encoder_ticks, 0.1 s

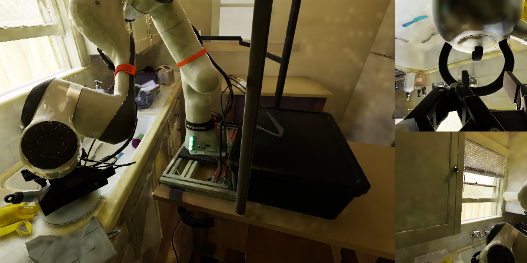R joints 36 26 48 -117 -65 92 144, 269 462 220, 69 -38 -62, 48 88 -1, 44. Camera -247 763 600, 27 -82 -51, -95 -31 0
2460,2347,2591,720,1308,3100,3689,44

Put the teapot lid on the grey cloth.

2452,2350,2586,710,1297,3115,3692,45
